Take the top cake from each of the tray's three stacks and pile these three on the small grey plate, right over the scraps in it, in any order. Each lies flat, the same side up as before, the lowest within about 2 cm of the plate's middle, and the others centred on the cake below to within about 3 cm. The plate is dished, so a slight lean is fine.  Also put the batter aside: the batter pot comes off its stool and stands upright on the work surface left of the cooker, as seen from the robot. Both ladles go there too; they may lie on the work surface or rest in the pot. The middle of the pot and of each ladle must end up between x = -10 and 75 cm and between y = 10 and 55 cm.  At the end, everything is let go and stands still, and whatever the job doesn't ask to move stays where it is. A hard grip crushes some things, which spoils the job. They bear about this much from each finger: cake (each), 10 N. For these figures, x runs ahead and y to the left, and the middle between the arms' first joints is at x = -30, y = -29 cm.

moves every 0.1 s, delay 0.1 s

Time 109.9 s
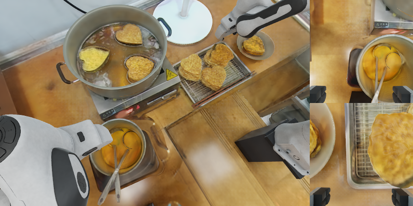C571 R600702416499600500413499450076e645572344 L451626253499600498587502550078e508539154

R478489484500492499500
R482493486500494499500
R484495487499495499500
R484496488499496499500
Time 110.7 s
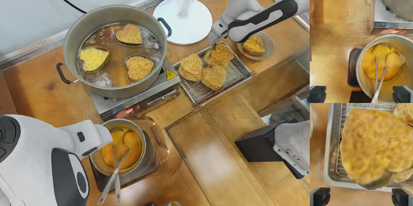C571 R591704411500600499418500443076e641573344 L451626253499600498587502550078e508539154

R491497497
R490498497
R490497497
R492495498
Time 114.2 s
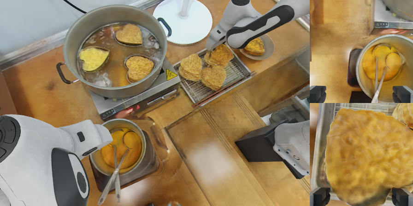C571 R590709407501600498419500442076e640575345 L451626253499600498587502550078e508539154

R499506501
R499505501
R499505500
R500505500
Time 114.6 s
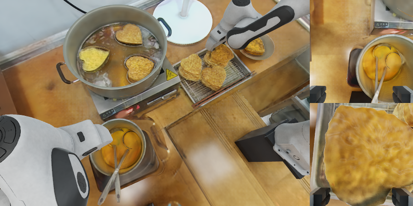C571 R590709407500600499419500442076e640575345 L451626253499600498587502550078e508539154

R500505500
R500505500
R500505500
R500505500
R500505500
R500505500
R500505500
R499506500
R498507500500499499500
R498507500
R499507500
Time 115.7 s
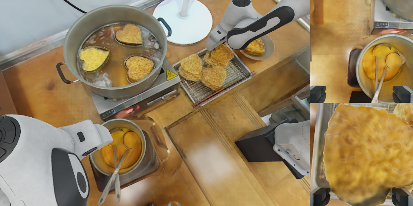C571 R590710407500600500419500441076e640575345 L451626253499600498587502550078e508539154

R499507500
R499507500
R499507500
R499507500
R499507500
R499507500
R499507500
R499507500
R499507500
R499507500
R499507500
R498508500
R498509500
R498509500
R498509500
R498509500
R498509500
R498509500
R498509500
R498509500
R498509500
R498509500
R498509500
R498509500
R498509500
R498509500
R498504501500501500500
R498500502
R497499504
R495499506
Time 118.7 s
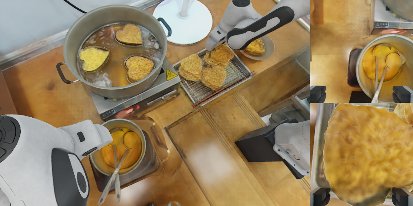C571 R590709407500600500419500441076e639575345 L451626253499600498587502550078e508539154

R494499508
R494502508
R495505507
R495506506
R495506506
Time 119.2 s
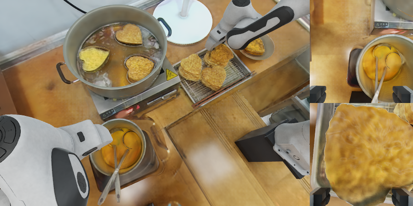C571 R589709408500600501419500441076e639575345 L451626253499600498587502550078e508539154

R495506506
R495506506
R495506506
R495506506
R496506505
R498506503
R500505501
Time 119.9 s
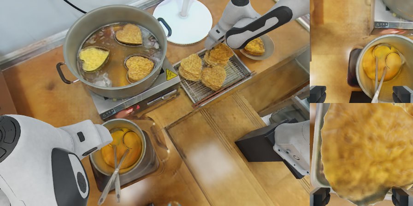C571 R588710409499600501419500441076e639576346 L451626253499600498587502550078e508539154

R501505500
R501505499
R501505499
R501505499
R501505499
R501505499
R501505499
R501505499
R501505499
R501502499
R501499500
R501495500
R501492500
R501489500
R501487499
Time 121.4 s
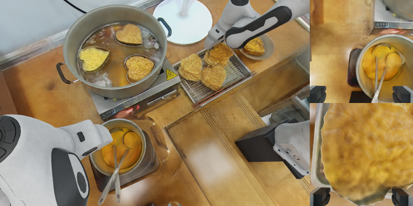C571 R588709410500600501419501441076e639576346 L451626253499600498587502550078e508539154

R501487499
R501487498
R501488498
R501488498
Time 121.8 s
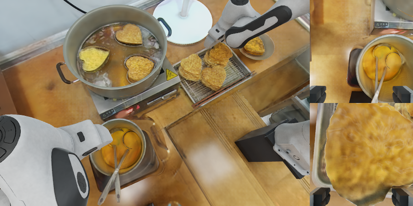C571 R588709410500600501419501441076e639576346 L451626253499600498587502550078e508539154

R501488498
R501488498
R501488498
R501490498
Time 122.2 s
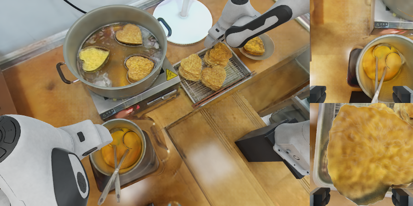C571 R588708410500600501419501442076e639575346 L451626253499600498587502550078e508539154

R502493497
R502497496
R502500495
R501501496
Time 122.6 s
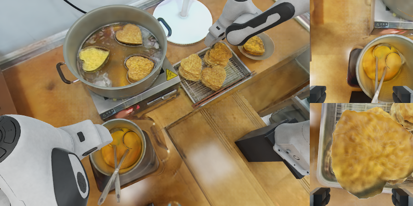C571 R588706410500600500418500443076e640574345 L451626253499600498587502550078e508539154

R500501498
hold
hold
hold
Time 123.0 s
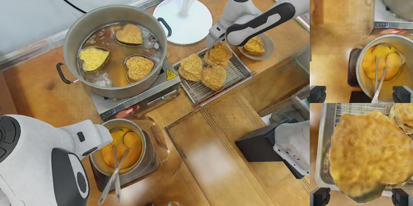C571 R588706409500600500419500442076e640574345 L451626253499600498587502550078e508539154

hold
R497502505500502500500
R495503509500503500500
R495503509500503500500
R494507509
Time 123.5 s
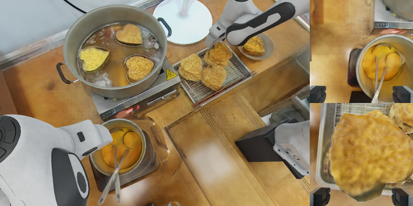C571 R588706410500600500418500443076e640574345 L451626253499600498587502550078e508539154

R494511508
R494514507
R495517506
R495518506
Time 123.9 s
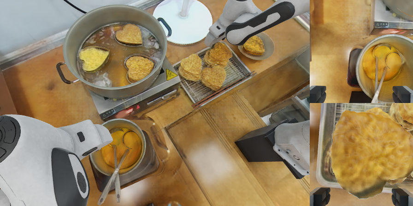C571 R588706410499600500418499443076e640574345 L451626253499600498587502550078e508539154

R495518506
R495515507
R495513507
R496510508
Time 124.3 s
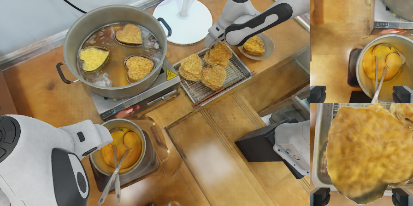C571 R588708410499600499418499443076e639576346 L451626253499600498587502550078e508539154

R496509507
R496509507
R496509507
R497509506
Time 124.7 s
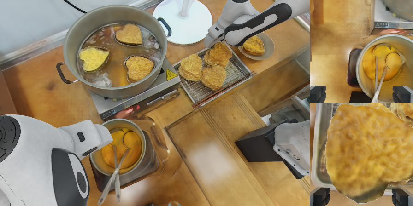C571 R587709411499600499418499443076e639577346 L451626253499600498587502550078e508539154

R498507504
R500504503
hold
hold
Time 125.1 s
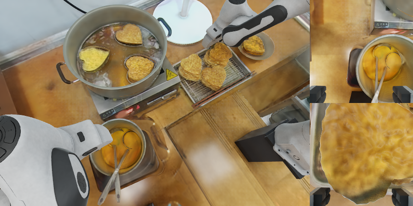C571 R586711412500600499417499444076e638579347 L451626253499600498587502550078e508539154

R502498500
R501498499
R501498498
R501498498
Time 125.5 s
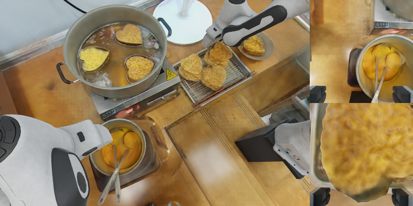C571 R586711412500600500417500444076e638579347 L451626253499600498587502550078e508539154

R501498498
R501498498
R501498498
R501498498
R502498497
R503498495
R504498493500501500500
R505498491
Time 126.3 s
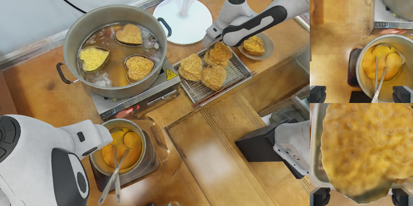C571 R587711412500600500417500444076e638579347 L451626253499600498587502550078e508539154

R506497491
R506497492
R506496494
R504497496
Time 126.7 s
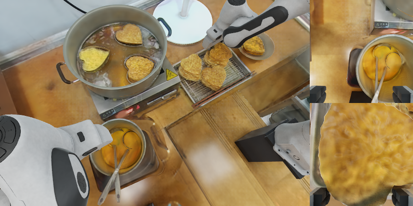C571 R588711410501600499417501445076e638578347 L451626253499600498587502550078e508539154

R503497497
R503498498
R503498498
R502498499
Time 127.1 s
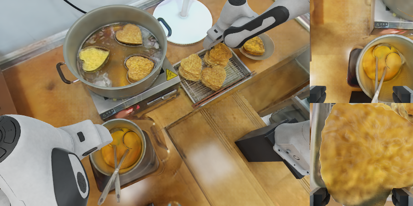C571 R588711409501600499417501445076e638577346 L451626253499600498587502550078e508539154

R502499499
hold
hold
hold
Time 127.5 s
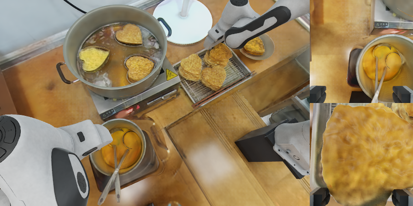C571 R589711409500600500417500445076e639577346 L451626253499600498587502550078e508539154

hold
hold
R499500501500500500496
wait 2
R499500501500500500507
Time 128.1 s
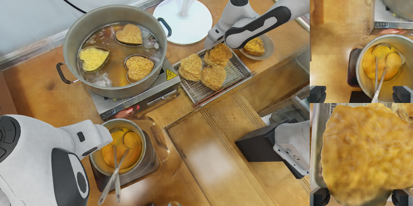C571 R589711409500600500417500445075e639576346 L451626253499600498587502550078e508539154

R499495501
R499490501
R499486501
R499482499
R500486497
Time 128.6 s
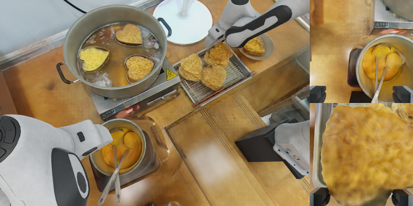C571 R588708410500600501417501445075e639575346 L451626253499600498587502550078e508539154

R500490495
R500494495
R500497495
R500498495
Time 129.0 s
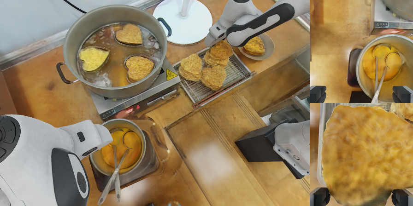C571 R588706410500600502417501444075e639574345 L451626253499600498587502550078e508539154

R500498497
R500498498
hold
hold
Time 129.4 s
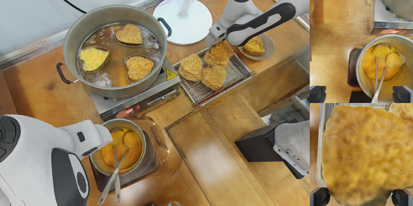C571 R589706409501600500417501445075e640573345 L451626253499600498587502550078e508539154

hold
hold
hold
hold
